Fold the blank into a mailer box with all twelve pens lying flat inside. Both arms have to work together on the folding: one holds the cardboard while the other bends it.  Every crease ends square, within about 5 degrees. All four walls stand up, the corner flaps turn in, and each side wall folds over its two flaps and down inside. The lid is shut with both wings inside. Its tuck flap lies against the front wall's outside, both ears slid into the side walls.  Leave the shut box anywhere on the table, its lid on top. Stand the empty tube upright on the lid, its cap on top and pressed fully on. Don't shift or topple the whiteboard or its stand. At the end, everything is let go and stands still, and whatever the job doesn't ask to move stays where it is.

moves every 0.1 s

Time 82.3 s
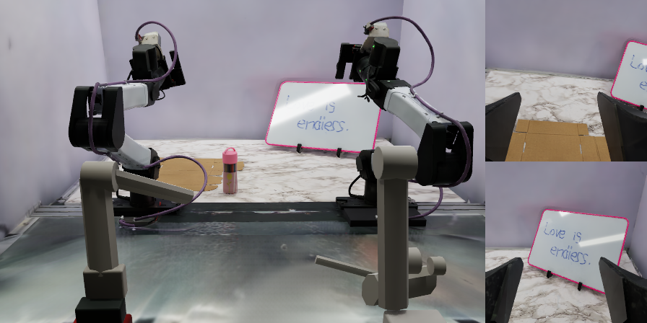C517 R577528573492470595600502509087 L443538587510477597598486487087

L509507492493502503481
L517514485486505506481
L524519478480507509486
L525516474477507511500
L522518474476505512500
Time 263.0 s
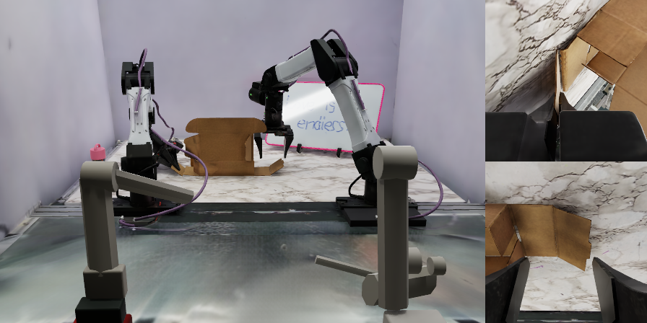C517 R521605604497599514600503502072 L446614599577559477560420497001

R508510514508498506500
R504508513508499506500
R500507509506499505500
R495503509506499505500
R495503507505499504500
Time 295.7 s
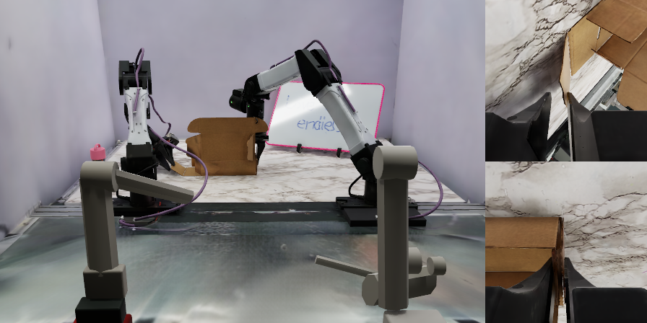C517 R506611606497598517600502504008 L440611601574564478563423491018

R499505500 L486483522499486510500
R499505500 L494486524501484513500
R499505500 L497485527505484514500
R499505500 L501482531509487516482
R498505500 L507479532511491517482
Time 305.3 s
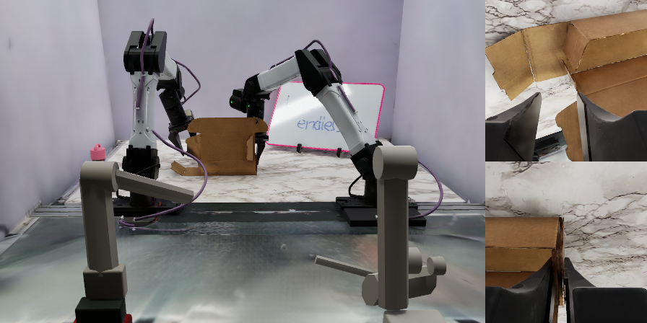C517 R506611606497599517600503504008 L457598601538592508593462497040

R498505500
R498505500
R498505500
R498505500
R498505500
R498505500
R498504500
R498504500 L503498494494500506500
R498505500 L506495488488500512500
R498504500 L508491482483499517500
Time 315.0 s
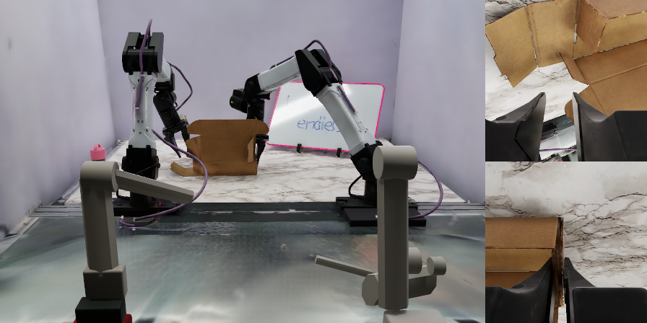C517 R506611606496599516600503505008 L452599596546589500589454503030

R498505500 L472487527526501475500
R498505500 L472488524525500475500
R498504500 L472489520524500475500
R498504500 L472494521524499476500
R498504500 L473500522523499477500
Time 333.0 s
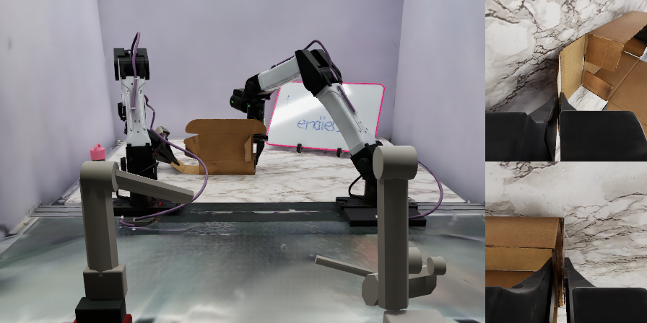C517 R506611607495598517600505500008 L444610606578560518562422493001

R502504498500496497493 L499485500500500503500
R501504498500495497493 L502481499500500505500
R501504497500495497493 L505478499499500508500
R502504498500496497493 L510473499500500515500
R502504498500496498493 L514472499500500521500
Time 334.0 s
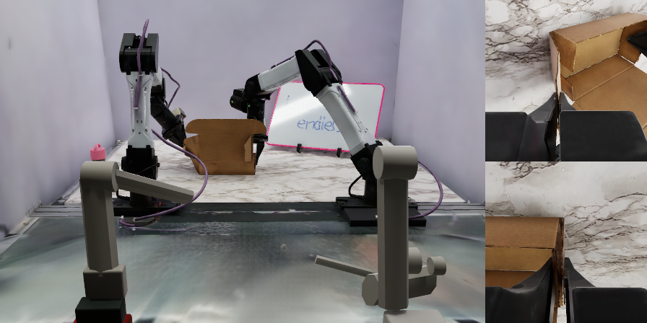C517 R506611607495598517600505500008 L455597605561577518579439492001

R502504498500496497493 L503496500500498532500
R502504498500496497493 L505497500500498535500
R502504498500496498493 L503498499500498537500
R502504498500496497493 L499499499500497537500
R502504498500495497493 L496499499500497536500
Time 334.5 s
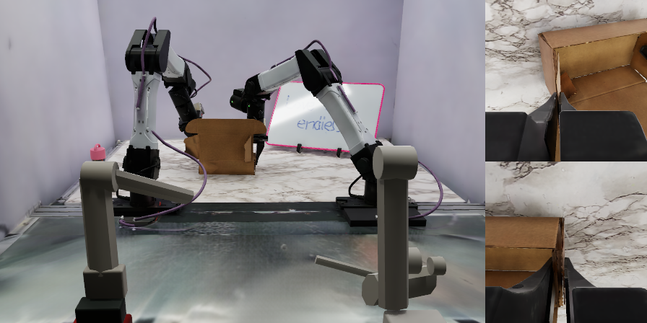C517 R506611607495598517600505499008 L466595605536592518593466491001

R502504498500495497493 L493500499500497533500
R502504498500495497493 L492503500500497531500
R502504498500495497493 L493504500500497523514
R502504498500495497493 L494504500500497517512
R502504498500495497493 L498500499499498510526
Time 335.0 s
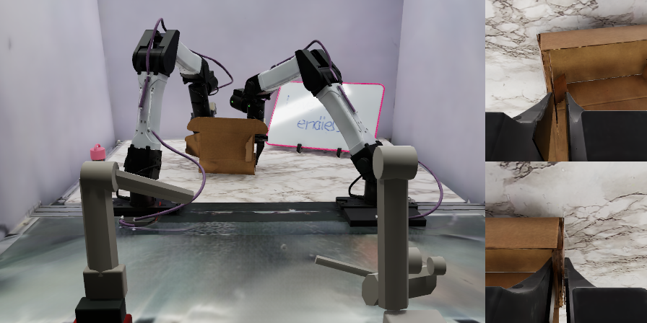C517 R506611607495598517600505499008 L471595605517597519598485489014

R502504498500495497493 L498498500499496507516
R502504498500495497493 L501498500499496505526
R502504498500495497493 L506499498498496503516
R502504498500495497493 L507505497497497502513
R503504498500495497493 L507508499497497501500
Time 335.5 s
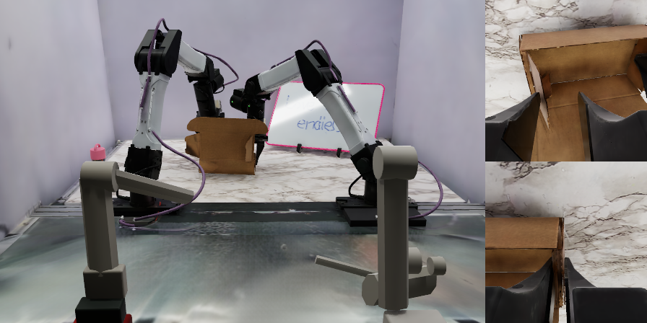C517 R506611607495598517600505499008 L477594605520596520598482490043

R502504498500495497493 L503513500498497502500
R502504498500495497493 L500515501499497503500
R502504498500495497493 L497515501499497504500
R502504498500495497493 L494516499499497505500
R502504498500495497493 L492518498498497506500
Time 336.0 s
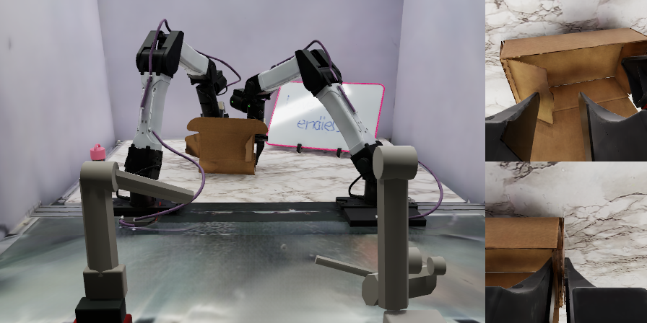C517 R506611607495598517600505499008 L481596606524595521597477490044

R502504498500495497493 L490520497498497507500
R502504498500495497493 L490520497497498507500
R502504498500495497493 L490519497497498507500
R502504498500495497493 L489517497497498507500
R502504498500495497493 L488514497498498507500
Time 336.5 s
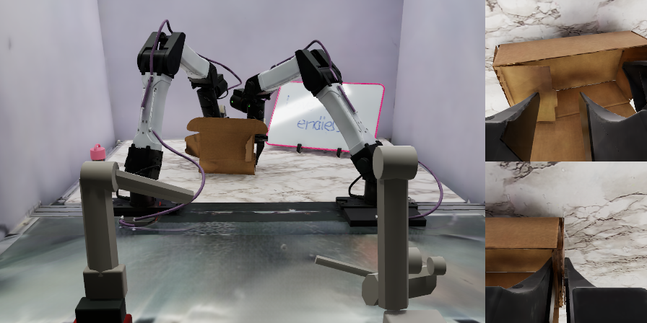C517 R506611607495598517600505499008 L481598606525595520597477490044

R502504498500495497493 L487512497498498508500
R502504498500495497493 L487511497498497508500
R502504498500495497493 L487511496498497508500
R503504498500495497493 L487510496498498507500
R502504498500495497493 L489508497498498507500
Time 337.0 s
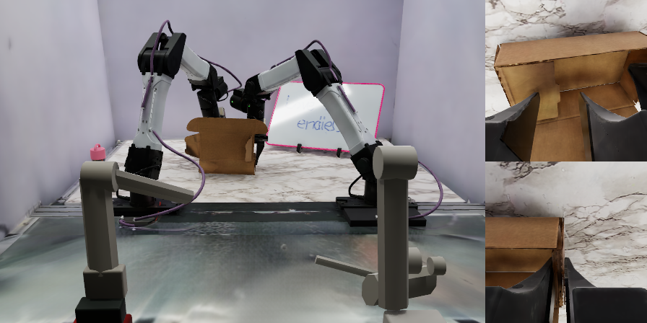C517 R506611607495598517600505499008 L480600605522596519597479491044

R502504498500495497493 L492505498499499505500
R502504498500495497493 L494502499499499503500
R502504498500495497493 L497499499
R502504498500495497493 L498498499
R503504498500495497493 L500498499
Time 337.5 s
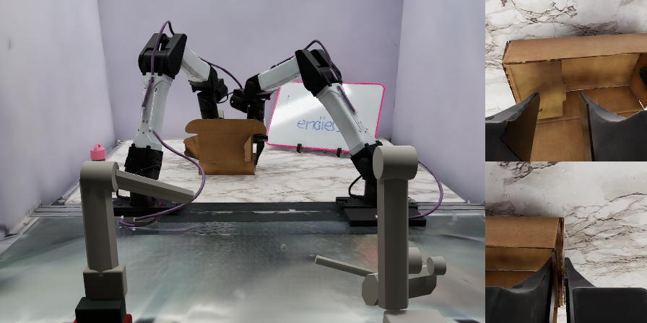C517 R506611607495598517600505499008 L479602605519596519598483492044

R503504498500495497493 L500498500
R502504498500495497493 L500498500
R502504498500495497493 L500498500
R502504498500495497493 L500498501
R502504498500495497493 L501498501
R502504498500495497493 L501498501
R502504498500495497493 L501498501
R502504498500496497493 L498495501497501504510
R503504498500496497493 L494493502493501508510
R503504498500496497493 L490493502494501510524
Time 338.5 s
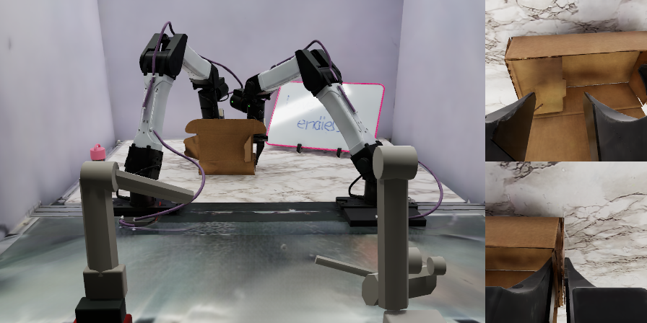C517 R506611607495598517600505500008 L479600606516597516599485493056

R503504498500496497493 L485498500495501512517
R502504498500495497493 L480507494496501511526
R502504498500495497493 L479512496498502510515
R502504498500495497493 L483519501500502507511
R502504498500495497493 L486526500500502505500
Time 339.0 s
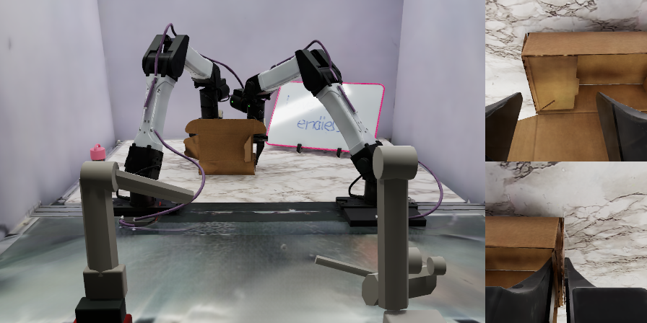C517 R506611607495598517600505500008 L475601605507599512600493493084

R502504498500496497493 L483521501500502503500
R502504498500496497493 L480512504
R503504498500496497493 L480501506502501503500
R503504498500496497493 L482495506502502503500
R502504498500496497493 L484492503502502504500
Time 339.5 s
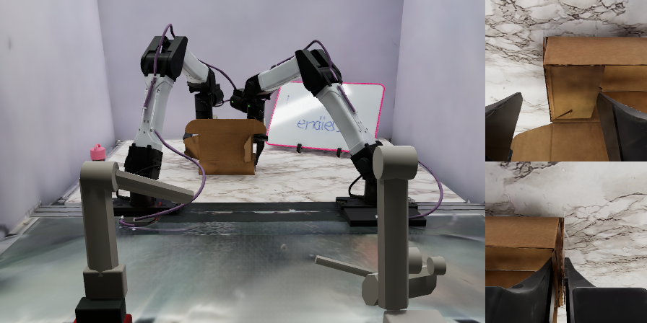C517 R506611607495598517600505500008 L470605605505599510600495494084

R502504498500495497493 L483489502502502505500
R502504498500495497493 L481487502502502505500
R503504498500496497493 L480485503503502505500
R502504498500496497493 L481483504503502505500
R502504498500496497493 L483482505504502504500
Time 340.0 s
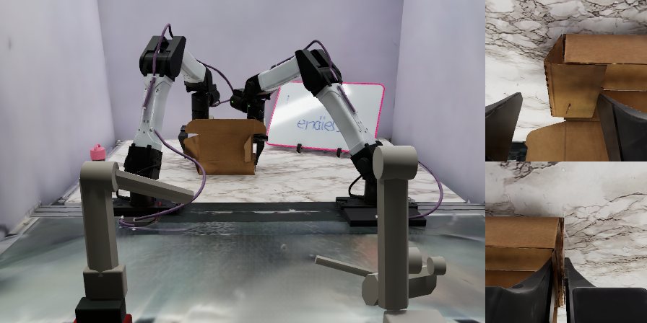C517 R506611607495598517600505500008 L466604604501600509600500493084

R502504498500495497493 L485482506504502504500
R503504498500496497493 L485483505504501503500
R503504498500496497493 L485484505504501503500
R502504498500496497493 L485484505505501503500
R502504498500495497493 L487485505505502503500
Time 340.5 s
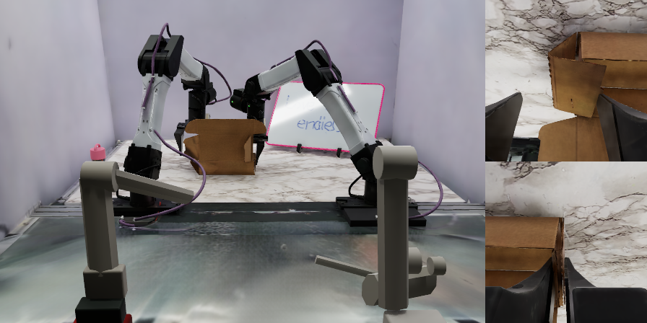C517 R506611607495598517600505500008 L462602605499600509600502493084

R502504498500495497493 L490486505505502503500
R502504498500496497493 L493488504504502502500
R502504498500496497493 L494490504504501502500
R502504498500496497493 L495490504503501502500
R502504498500496497493 L495490504504501501500
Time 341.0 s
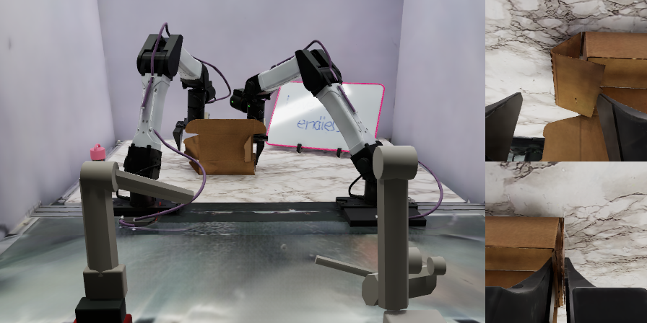C517 R506611607495598517600505500008 L461601605497599510600503492084

R502504498500496497493 L495490504503501501500
R503504498500496497493 L497492504503501500500
R503504498500496497493 L498496503
R503504498500496497493
R502504498500495497493 L500502500
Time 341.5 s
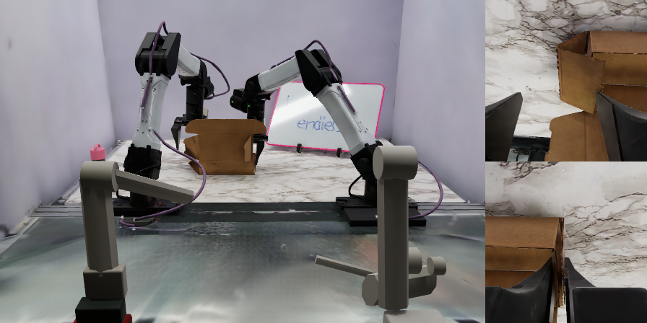C517 R506611607495598517600505500008 L460599605497599512600504492084

R502504498500495497493 L501502500
R502504498500495497493 L501502500
R502504498500495497493 L501502500
R502504498500496497493 L501502500
R502504498500496497493
R502504498500496497493
R503504498500496497493
R502504498500496497493
R502504498500496497493 L503490500501500498500
R502504498500495497493 L506479499502500497500
R503504498500496497493 L510460487498499492500
R502504498500496497493 L514443473494498488500
R502504498500496497493 L516431474501497487460
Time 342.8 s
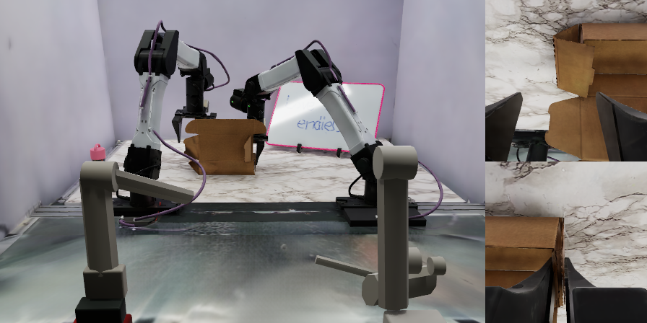C517 R506611607495598517600505500008 L462589605502599513600500491079

R502504498500495497493 L516427480509496488460
R503504498500496497493 L517431475511496489460
R503504498500496497493 L519435470511497489460
R502504498500496497493 L521451461510497490460
R502504498500495497493 L522466455511497491474
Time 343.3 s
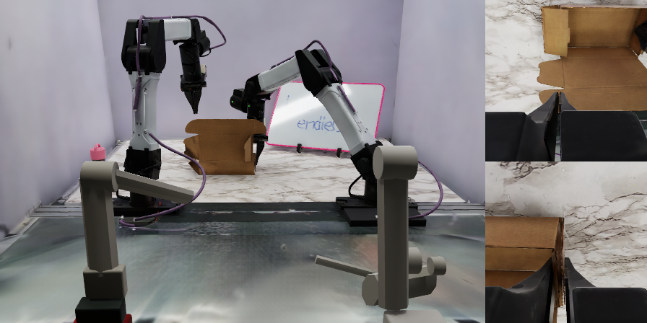C517 R506611607495598517600505500008 L465563596513595530599489494001

R502504498500495497493 L516483465507497494500
R502504498500496497493 L517503473508497493500
R502504498500496497493 L520515487509497492500
R502504498500496497493 L518521492507498493500
R503504498500496497493 L513516497505499495500
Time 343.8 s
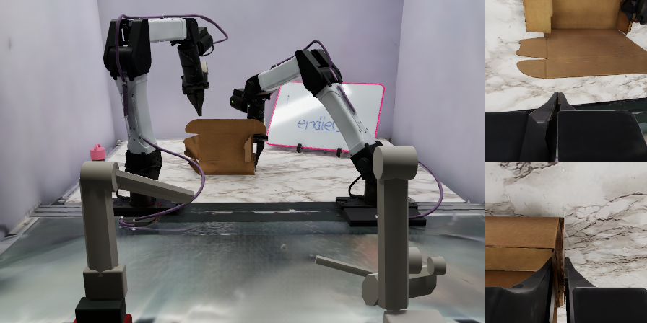C517 R506611607495598517600505500008 L469563583519591536598482494000

R502504498500496497493 L508511503504500497500
R502504498500496497493 L505514501501501499500
R502504498500495497493 L503517498499501501500
R503504498500496497493 L502514497499502501500
R503504498500496497493 L502513497
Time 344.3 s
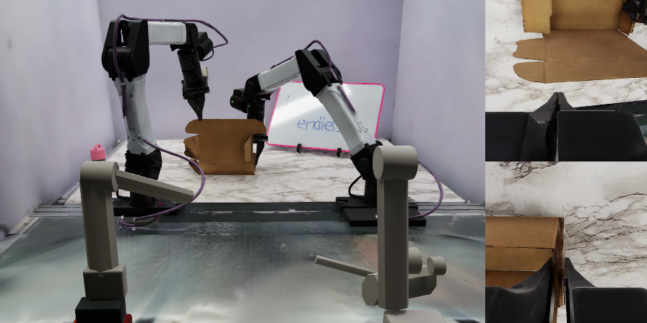C517 R506611607495598517600505500008 L469567582519592535598482494000

R502504498500496497493 L502512497499502501500
R502504498500495497493 L502512497
R502504498500495497493 L502511497500503501500
R502504498500496497493 L502510498
R502504498500496497493 L503507499
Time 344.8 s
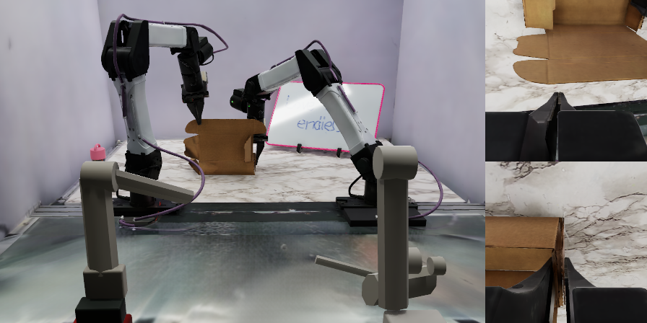C517 R506611607495598517600505500008 L469570581517593533598484494000

R502504498500496497493 L504504500
R503504498500496497493 L504504501
R503504498500496497493 L504504501
R502504498500496497493 L504504500
R502504498500495497493 L503503500
R502504498500495497493 L502502500
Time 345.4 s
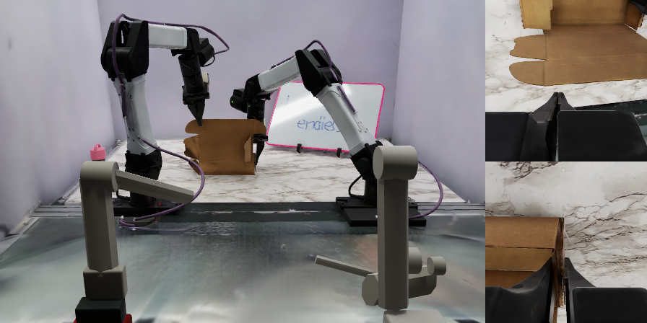C517 R506611607495598517600505500008 L469571581518592533598484492000

R503504498500496497493
R502504498500496497493
R502504498500495497493
R502504498500495497493
R502504498500496497493
R502504498500496497493 L500499505
R502504498500496497493 L501498511
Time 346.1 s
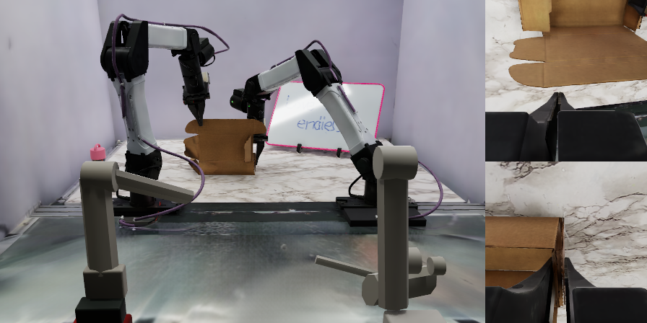C517 R506611607495598517600505500008 L470571581518592534598484491000

R503504498500496497493 L502498515
R503504498500496497493 L502497519
R502504498500496497493 L502496516
R502504498500495497493 L500496515
R502504498500495497493 L500495515
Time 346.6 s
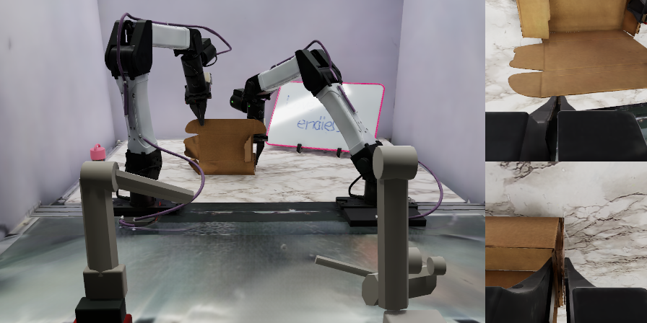C517 R506611607495598517600505500008 L470571584518592534598485490000

R503504498500496497493 L500496514
R503504498500496497493 L501496514
R502504498500496497493 L500497514
R502504498500495497493 L501496514
R502504498500496497493 L501496514
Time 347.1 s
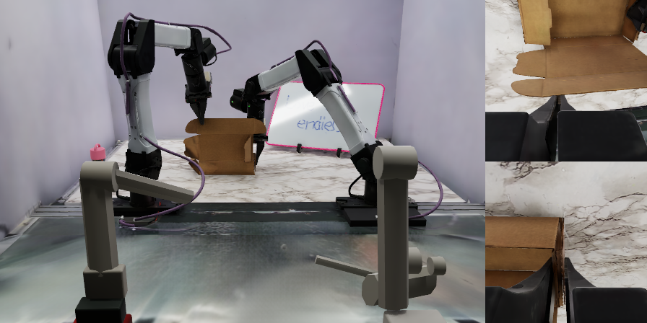C517 R506611607495598517600505500008 L470571587517593534598485490000

R502504498500496497493 L501496511
R502504498500496497493 L501496509
R503504498500496497493 L501496507
R503504498500496497493 L501497507
R502504498500496497493 L501497507
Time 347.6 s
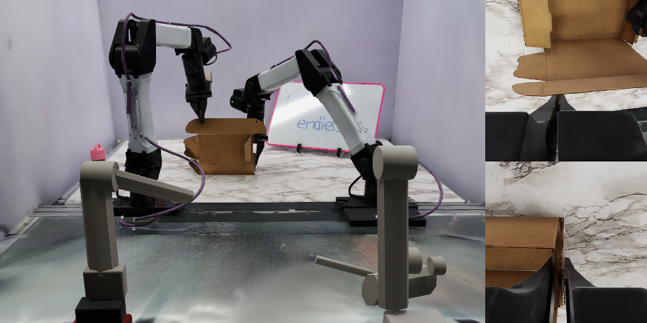C517 R506611607495598517600505500008 L470570589517592534598485491000

R502504498500495497493 L501497506
R502504498500495497493 L501499503
R503504498500496497493
R502504498500496497493
R502504498500496497493
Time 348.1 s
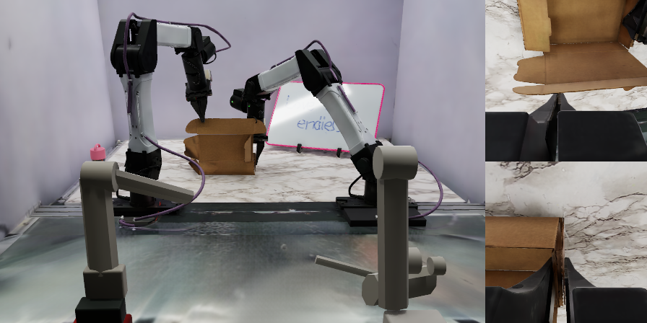C517 R506611607495598517600505500008 L471570590518592535598484491000

R502504498500495497493
R503504498500496497493
R503504498500496497493
R502504498500496497493
R502504498500495497493
R502504498500495497493
R502504498500496497493
R502504498500496497493 L499503489505500502500
R502504498500496497493 L499505479512499503500
R502504498500496497493 L500515477520498504500
R502504498500496497493 L502517483527497505500
R502504498500496497493 L504518502533494504500
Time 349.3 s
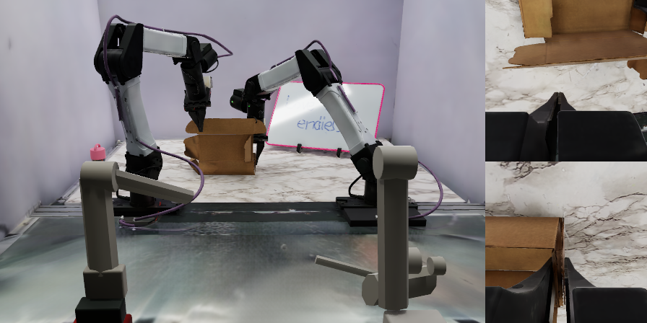C517 R506611607495598517600505500008 L470576579515588545599490486000

R503504498500496497493 L505521515535492503500
R503504498500496497493 L505519524536491502500
R502504498500496497493 L505513528537491501500
R502504498500495497493 L504507528529492500500
R502504498500495497493 L504503525521494499500
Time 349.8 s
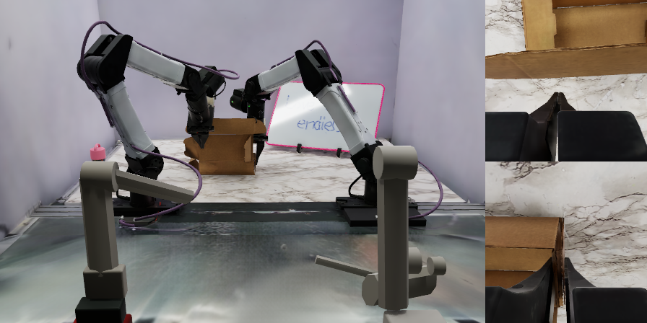C517 R506611607495598517600505500008 L471588580509572569599501487000

R503504498500496497493 L502501521514495498500
R502504498500496497493 L502501514509497499500
R502504498500496497493 L499503511506498500500
R502504498500496497493 L499501512504498501500
R502504498500496497493 L498501510504498501500
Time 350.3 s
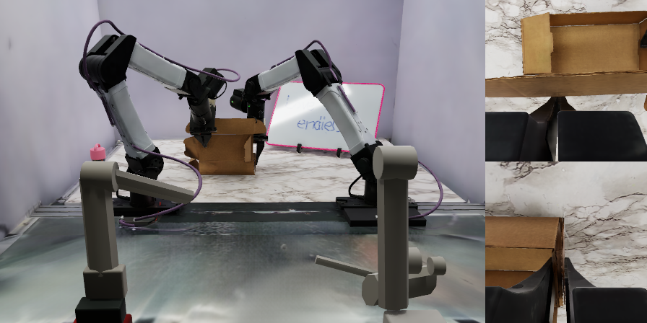C517 R506611607495598517600505500008 L473588584509567574599500488000

R503504498500496497493 L498501510503498501500
R502504498500496497493 L499498510504498500500
R503504498500496497493 L499497511504498500500
R502504498500496497493 L500497512504499499500
R503504498500496497493 L500496512504499499500
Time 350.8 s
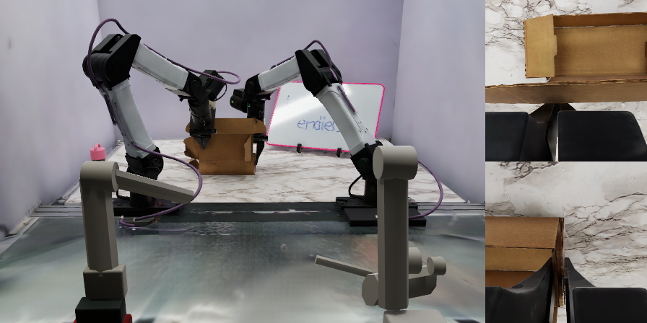C517 R506611607495598517600505500008 L472590586507567574599502489000

R502504498500495497493 L502494511504499499500
R502504498500496497493 L503494509504499498500
R502504498500496497493 L504493508504500498500
R502504498500496497493 L504492508505500498500
R502504498500496497493 L504492508505499498500
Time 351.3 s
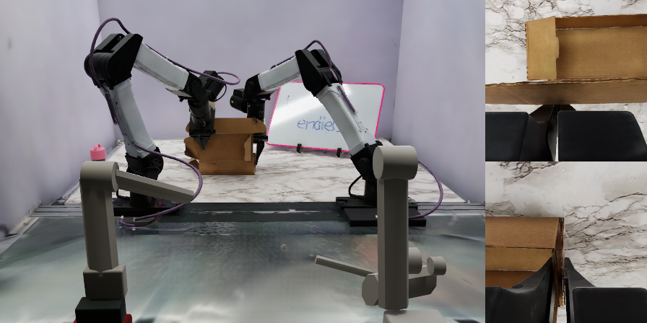C517 R506611607495598517600505500008 L471590587506567574599502489000

R502504498500496497493 L504492507505499497500
R503504498500496497493 L503493506504499498500
R503504498500496497493 L502494505503499498500
R502504498500496497493 L501496503
R502504498500495497493 L500497502
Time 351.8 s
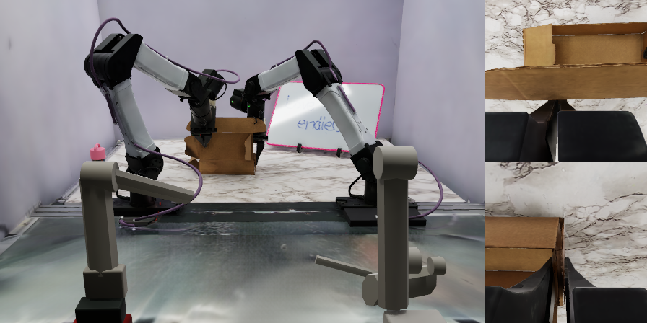C517 R506611607495598517600505500008 L472589588508565576599500489000

R502504498500495497493 L499497501
R503504498500496497493 L499498501
R502504498500496497493 L498498500
R502504498500496497493 L498499500
R502504498500495497493
R502504498500496497493
R502504498500496497493 L498495490496500500500
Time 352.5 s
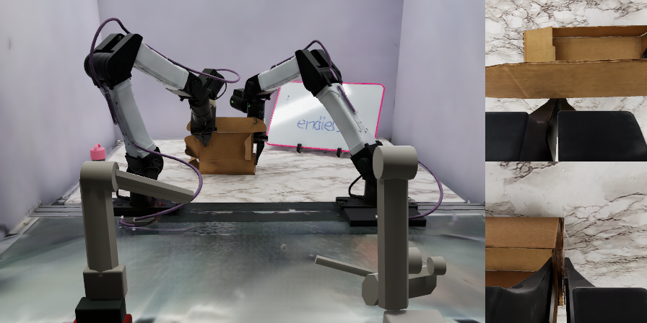C517 R506611607495598517600505500008 L472588588508564576599500489000

R502504498500496497493 L498490480492500499500
R503504498500496497493 L496478476483501499500
R503504498500496497493 L495470472476503499500
R502504498500496497493 L495469475468505499500
R502504498500496497493 L493475474463506500500
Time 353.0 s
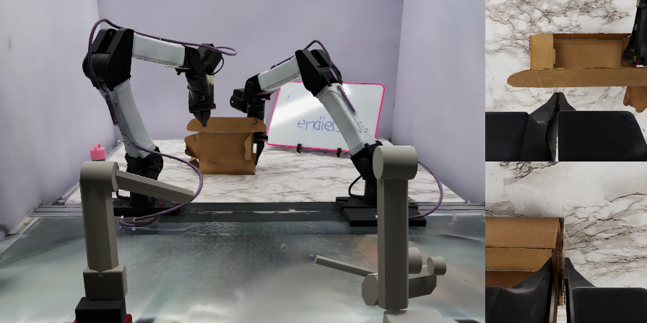C517 R506611607495598517600505500008 L472570588511571570599494491000

R502504498500495497493 L493486477458507501500
R502504498500496497493 L495491479456509501500
R502504498500496497493 L497495490458510500500
R502504498500496497493 L499498498460511499500
R503504498500496497493 L503509505468510497500
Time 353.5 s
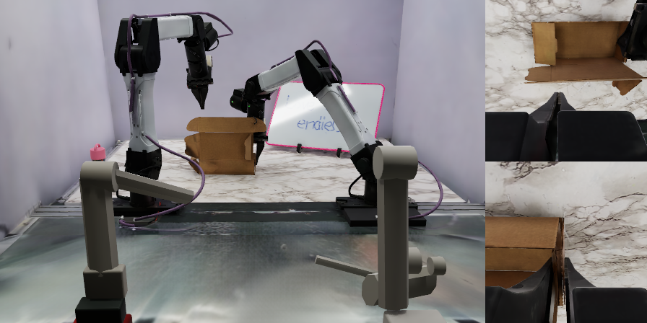C517 R506611607495598517600505500008 L470560598513590541599490491000

R502504498500496497493 L506517509474509496500
R502504498500496497493 L508522512480507495500
R502504498500495497493 L508517507485506496500
R502504498500496497493 L505524501490503498500
R502504498500496497493 L500531493493500500500
